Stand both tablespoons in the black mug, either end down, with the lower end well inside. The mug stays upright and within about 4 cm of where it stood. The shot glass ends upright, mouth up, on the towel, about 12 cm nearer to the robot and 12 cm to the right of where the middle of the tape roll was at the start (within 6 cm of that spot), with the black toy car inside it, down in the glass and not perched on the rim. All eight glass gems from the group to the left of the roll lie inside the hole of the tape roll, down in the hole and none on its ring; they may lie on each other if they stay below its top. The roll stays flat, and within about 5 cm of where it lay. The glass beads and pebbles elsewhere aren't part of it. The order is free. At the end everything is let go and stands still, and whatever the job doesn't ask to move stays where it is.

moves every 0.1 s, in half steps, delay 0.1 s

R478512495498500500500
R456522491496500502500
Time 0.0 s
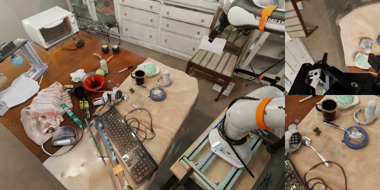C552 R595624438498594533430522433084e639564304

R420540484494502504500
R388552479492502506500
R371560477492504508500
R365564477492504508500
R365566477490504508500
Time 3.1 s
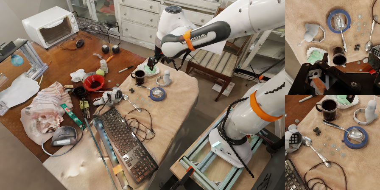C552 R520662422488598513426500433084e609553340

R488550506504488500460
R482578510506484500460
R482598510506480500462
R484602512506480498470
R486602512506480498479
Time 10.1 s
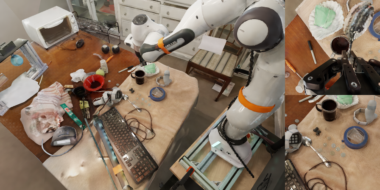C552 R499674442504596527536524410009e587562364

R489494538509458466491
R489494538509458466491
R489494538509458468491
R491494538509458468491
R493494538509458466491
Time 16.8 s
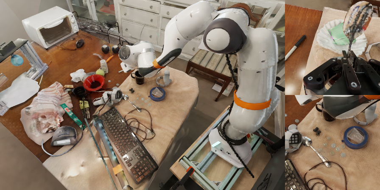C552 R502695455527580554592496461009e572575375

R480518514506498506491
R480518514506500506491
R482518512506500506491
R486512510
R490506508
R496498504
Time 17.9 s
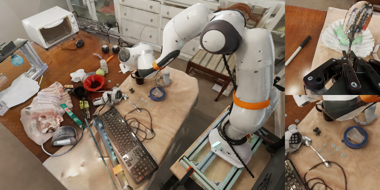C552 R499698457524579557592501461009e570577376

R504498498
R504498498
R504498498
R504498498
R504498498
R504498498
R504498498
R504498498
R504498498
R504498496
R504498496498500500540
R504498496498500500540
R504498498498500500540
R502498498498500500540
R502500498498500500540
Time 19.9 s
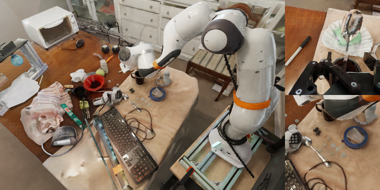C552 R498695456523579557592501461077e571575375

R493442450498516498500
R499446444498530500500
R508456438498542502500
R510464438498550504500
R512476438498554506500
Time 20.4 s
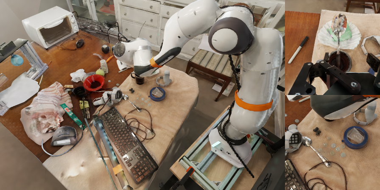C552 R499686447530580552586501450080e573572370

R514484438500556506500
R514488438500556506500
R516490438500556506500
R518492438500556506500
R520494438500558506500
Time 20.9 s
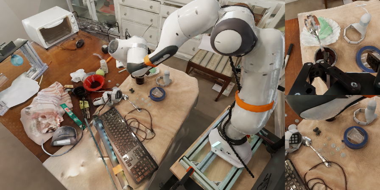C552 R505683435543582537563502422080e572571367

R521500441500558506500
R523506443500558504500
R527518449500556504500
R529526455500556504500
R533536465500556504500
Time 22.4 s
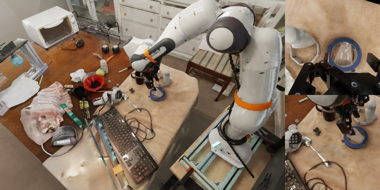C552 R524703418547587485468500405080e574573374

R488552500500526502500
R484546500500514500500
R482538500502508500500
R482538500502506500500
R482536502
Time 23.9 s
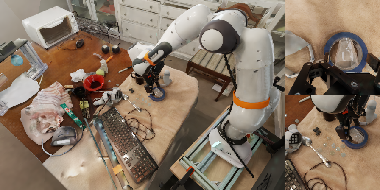C552 R524714417544588479458500409080e571578378

R488510506
R492506506
R498502506
R502498504
R504496502
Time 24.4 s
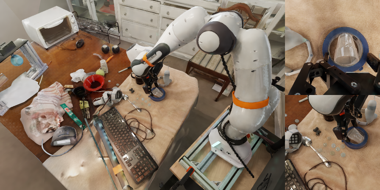C552 R522716418543588479457500410080e570580379

R506496500
R506496500
R506496498
R506496498
R504496498
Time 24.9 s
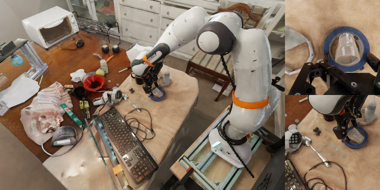C552 R522716418544588480457501410080e569580379

R504496496
R504496496
R504496498
R502496498
R502496498
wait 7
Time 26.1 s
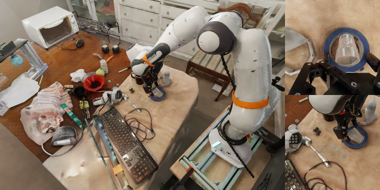C552 R523715418544588480457501410080e570580379

hold
hold
hold
hold
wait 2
R496502504500506502460
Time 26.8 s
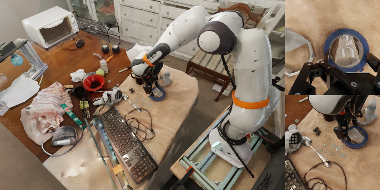C552 R523715418544587480457501410080e570580379

R494502506500514502460
R494502506500514502460
R494502504498512502460
R490502502496508502460
R490500502496506502460
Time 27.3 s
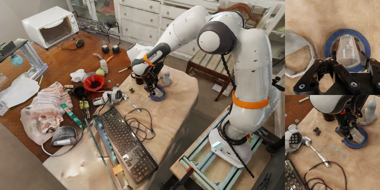C552 R524715418544587480455502411050e570580379

R490500500496506502460
R490500500496506502460
R490490502496506502490
R492480502
R500458500
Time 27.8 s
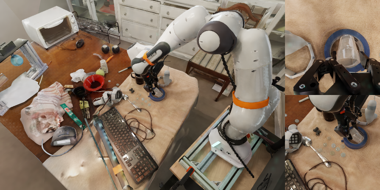C552 R523714418543587477452501412050e571579379

R506436496
R528416491500492512490
R546402485499484522490
R569420476499474532490
R581442472501470540490
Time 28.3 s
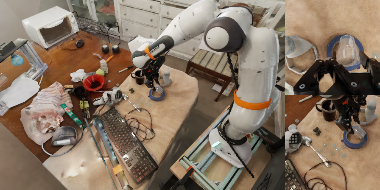C552 R525701419538590478455497411050e577572374

R587468468501466544490
R587482464501464546490
R585488464503464546490
R579488468505464546490
R575488472505462546490
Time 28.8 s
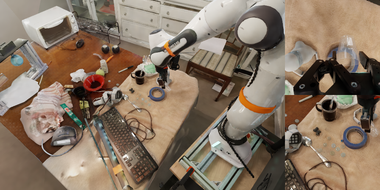C552 R538697416517597482473487405050e593560361

R571488476507462546490
R568490482507462546490
R566492486509464546490
R564494490509464544490
R560496493509464544490
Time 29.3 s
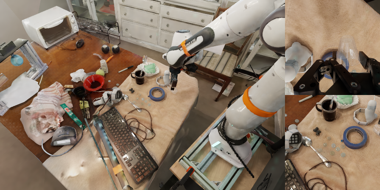C552 R549696413492598482497482402050e603555350

R556498497509464544490
R552500501511464544490
R550504503511464544490
R548506505511464542490
R546506505511464542490
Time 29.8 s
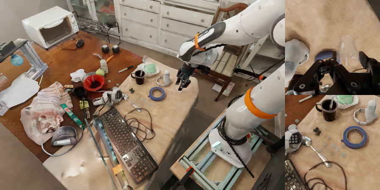C552 R558697413468593480519486403050e609554347

R542506503509462542490
R540514503507464542490
R540526505505464542490
R532544507503472530490
R524554511504480520490
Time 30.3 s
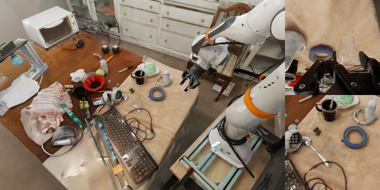C552 R565698412449582475539497408050e611555351

R514554512504484510490
R506550510502488506490
R502544512502490504490
R502532512502494502490
R502528510502494502490
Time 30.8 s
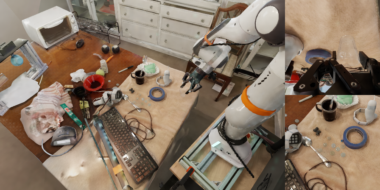C552 R566705412446580473543499410050e607557359

R502526510504494500490
R502524508504494500490
R502524508504494500490
R502526508504496500490
R502526508504496500490
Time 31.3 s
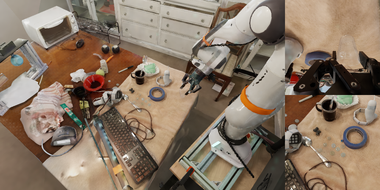C552 R566707412446580473543499410050e606558362

R504526508504494498490
R504524508504494498490
R504520510504494498490
R504516510504494498490
R502514508506496498490
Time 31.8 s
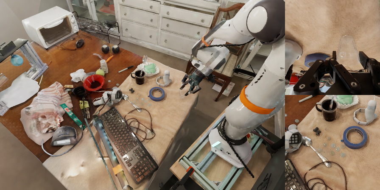C552 R566709412446579472543498410050e605558364

R502514508506496498490
R502512506506496498490
R504512506504496498490
R504510504
R504508504
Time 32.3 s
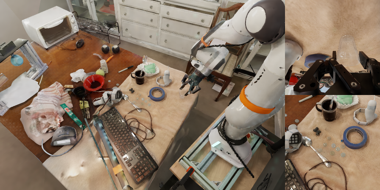C552 R566710413447580473545500411050e604559365

R504504504
R504502504
R504502502
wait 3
R502500500500500500522
R502500500500500500522
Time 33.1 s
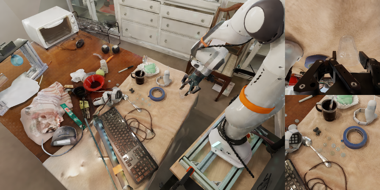C552 R566711413447580473545500411050e604559366

R500500500500500500522
R498498498500500500516
R496496498500500502507
R496494498
R504466502
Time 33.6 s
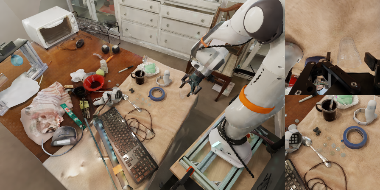C552 R567711414447581474545500411071e604559364

R514440508
R492412506500508492500
R468388499500516484500
R424392486501526474500
R393408469503532466500
R381432457505538464500
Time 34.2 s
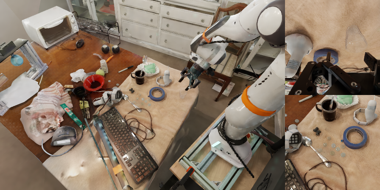C552 R559698418452585479536498407071e607556354

R385452453505544464500
R401466460503548468500
R415474470501552470500
R427478478499554474500
R430482484499556478500
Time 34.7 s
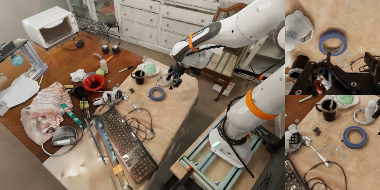C552 R537692412466594492509494401071e606554344

R430482488498558482500
R430484492498558484500
R430490494498558484500
R430494496498558484500
R430498498498558484500
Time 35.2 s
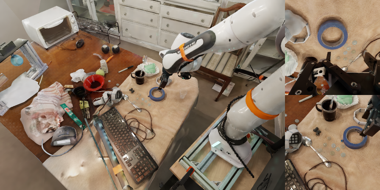C552 R524688409474597501475494403071e603554343

R430500500498558484500
R430500502498560486500
R428500502498560486500
R432500502496558486500
R434500502496556486500
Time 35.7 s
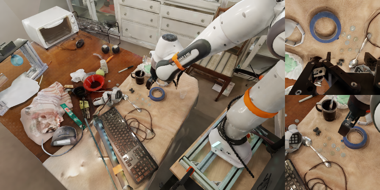C552 R510687408483598508443497418071e598555347

R450500503496548486500
R460502505496538488500
R478504503498526490500
R492504504498516490500
R502504502500510492500
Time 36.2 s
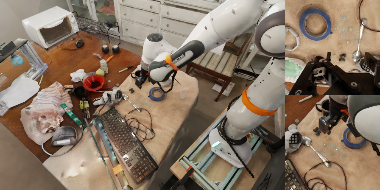C552 R502687408488599509428498431071e593557352

R506502500500506492500
R508500500500504492500
R508500498500504492500
R506500500500504494500
R504500500
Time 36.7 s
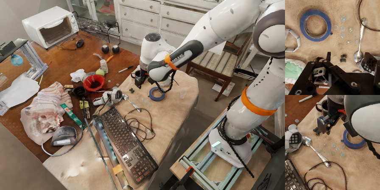C552 R503687408491599509426499433071e593557352

R504502502
R504502502
hold
hold
hold
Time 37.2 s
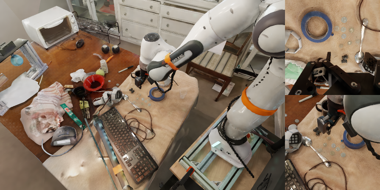C552 R503687408492599509425500433071e592557352

hold
hold
R508520488500500500463
R517542474500500500463
R527566461500500500466
R533580453498500500475
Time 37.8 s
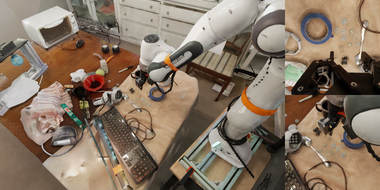C552 R504691406493599509426501433051e591558354

R535584451498500500484
R533586455498500500493
R529586461498500500500
R525580465
R517574474496502500500
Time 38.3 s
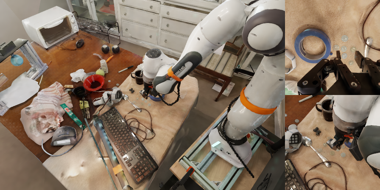C552 R510706398497600507426502433034e588560358

R508566482494502500500
R502546490
R496536496496500502500
R490530500496500502500
R490526502496500500500
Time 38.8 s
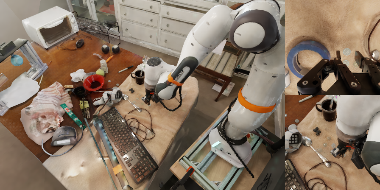C552 R513716396500600503426502433034e583564364

R488526502494500500500
R490520502
R494518500
R496518500
R498516502
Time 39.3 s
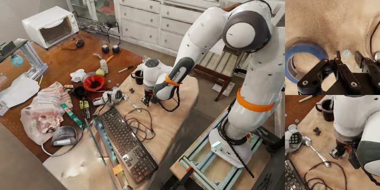C552 R512720396500600500425501433034e580566367

R496516502
R494514502
R492512500
R492508500
R492506500
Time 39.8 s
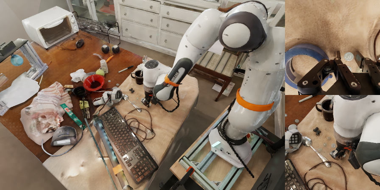C552 R513722396502600500426501433034e579567369

R492504500
R492504500
R492504500
R492504500
R494504498
R496504498
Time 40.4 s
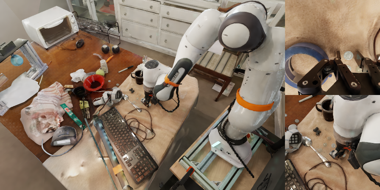C552 R512722396500600500426500433034e579568369

R500504496
R500504496
R502504496
R502504496
R502504496500500500465
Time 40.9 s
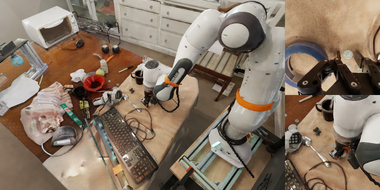C552 R511722397500600501426500433034e579568369

R502504496500500500465
R502504494500500500468
R502506488498500498477
R500506486498500498480
R500506488498500498480
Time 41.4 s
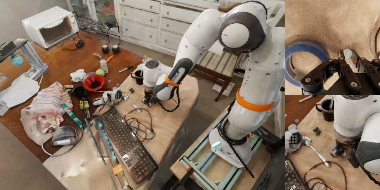C552 R511721397499600501426500433020e579568369

R502492488498500498480
R502480490
R504452492498504498490
R504424492498510498490
R520408518498514498490
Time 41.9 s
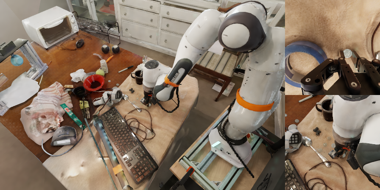C552 R510720396499600500425499434020e580567368

R535396545500514498490
R554414569500512498490
R566438582500510496490
R566460576498506496490
R564478576498506496490
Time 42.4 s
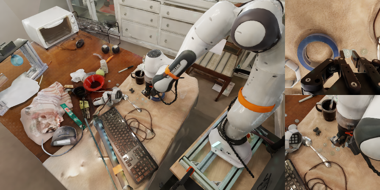C552 R515710407499600502419500442020e586563364

R560486573498506498490
R548488563496506498490
R535502549496506500490
R521516533496508500490
R510516518496506500490
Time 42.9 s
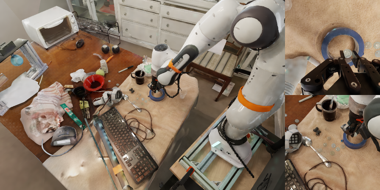C552 R524712417500600502415501447020e588563367

R502520512498508502490
R498520512498510502490
R496512510500508502490
R496510510500508500490
R496508512500508500490
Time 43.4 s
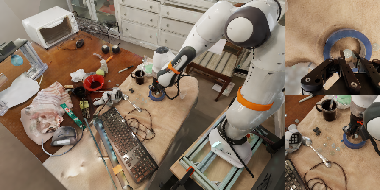C552 R525717417500600500413500451020e586566371

R496506512502508500490
R498504512502508500490
R498504512
R498504512
R498504514
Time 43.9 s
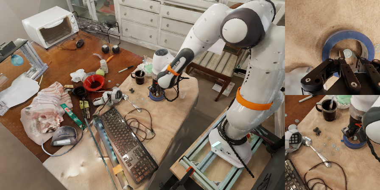C552 R524721417500600500411500455020e584567373

R498498514
R498494514
R498490512
R498486512
R498486512
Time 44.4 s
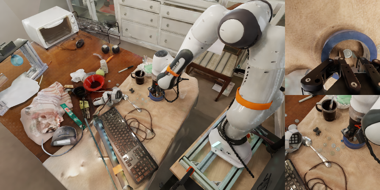C552 R524722417500600500411500455020e583568374

R500486512
R500486510
R502488506
R504490502
R506492500
